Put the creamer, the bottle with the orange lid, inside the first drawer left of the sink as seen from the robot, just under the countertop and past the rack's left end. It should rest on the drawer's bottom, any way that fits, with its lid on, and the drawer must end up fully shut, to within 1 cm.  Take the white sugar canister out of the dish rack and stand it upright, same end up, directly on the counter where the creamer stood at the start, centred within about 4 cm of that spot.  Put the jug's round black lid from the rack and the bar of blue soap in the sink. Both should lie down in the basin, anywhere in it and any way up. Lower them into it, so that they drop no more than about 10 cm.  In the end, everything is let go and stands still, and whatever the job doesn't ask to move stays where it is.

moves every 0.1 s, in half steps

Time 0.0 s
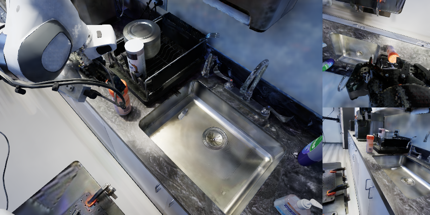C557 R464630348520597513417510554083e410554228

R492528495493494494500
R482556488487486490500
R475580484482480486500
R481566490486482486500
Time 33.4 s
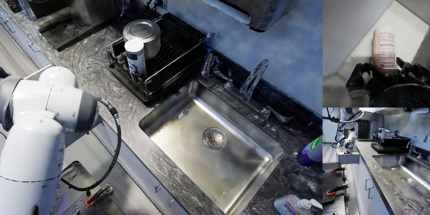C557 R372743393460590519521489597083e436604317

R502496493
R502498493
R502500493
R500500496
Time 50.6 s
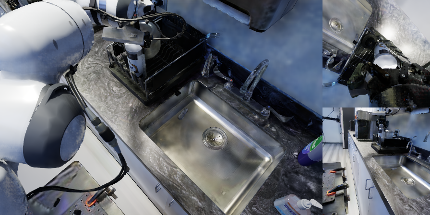C557 R475649412503599513402500520075e445568288

R504506511500500500460
R506506510500500500460
R506506510
R506506510
R506506510
R504506511
R504508511
R504508511
R504508509
R505506509
R505508509
R505508509
R505508509
R504508509
R505462509
R505416509
R504372509
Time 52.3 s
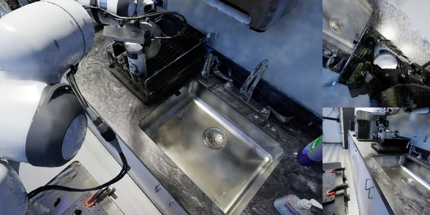C557 R475647413502599512402500520075e446569288

R504332509
R500354506
R495352498
R487352488
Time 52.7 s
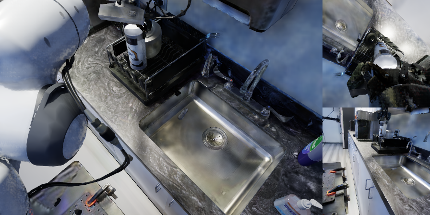C557 R476630413502599513402500521075e445569288

R474376461
R463402433
R454430410
R446450390
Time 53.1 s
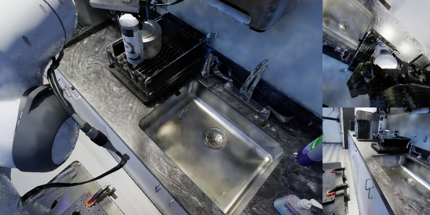C557 R473619409503599513402500520075e443565284

R444462378
R444468372
R456472399
R458478396
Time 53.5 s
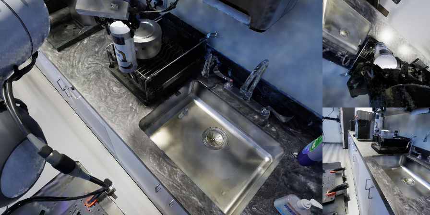C557 R467618396502599511402500520075e438558272

R455482395
R452484388
R462480408
R466502419506498498490
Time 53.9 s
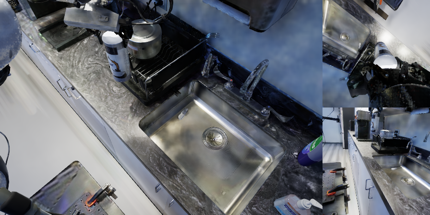C557 R462619386502599511402500520075e433554262

R472528429506498498490
R473546435506498500490
R479562446
R484568459
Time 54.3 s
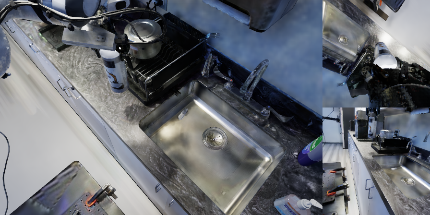C557 R460629380502599511402500520075e430552257

R490570469
R492540475
R492540479
R494542485
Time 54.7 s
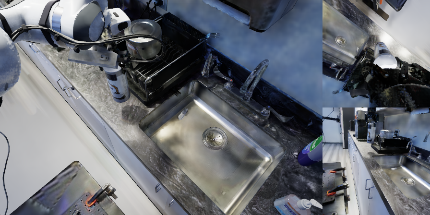C557 R459642378502599512402500520075e430552256

R494556490
R495538491
R495544493
R496542495
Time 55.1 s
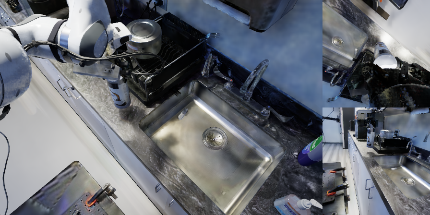C557 R459653377502599512402500520075e431553258

R499540496
R498536494
R499528496
R500516496
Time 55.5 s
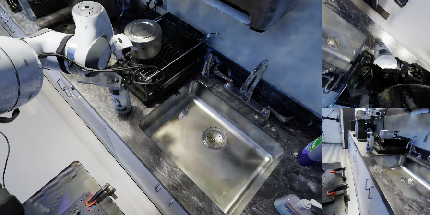C557 R458662377501599512402499520075e432553261

R501508497
R503494497
R503490497
R503490497
